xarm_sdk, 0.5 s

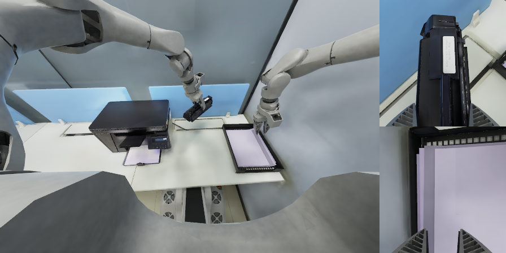R 306 -409 182, 1 -30 -95, -1 95 -30, 34. L 481 -40 244, 33 -30 -89, -66 -75 0, 60. Base. Head 0 47. Camera -114 25 678, 68 0 -73, 0 -100 0
right.set_servo_cartesian([306.0, -408.5, 181.6, -162.3, 0.1, -179.2])
right.set_gripper_position(244)
left.set_servo_cartesian([480.9, -40.4, 243.6, 179.9, -26.6, -41.3])
left.set_gripper_position(423)
base.move(0.0, 0.0, 0.0)
head.move(0.1, 47.2)

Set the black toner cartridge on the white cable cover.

right.set_servo_cartesian([305.8, -408.8, 181.7, -162.3, 0.1, -179.2])
right.set_gripper_position(257)
left.set_servo_cartesian([484.9, -44.5, 188.8, 179.7, -26.3, -41.3])
left.set_gripper_position(128)
head.move(0.1, 47.1)
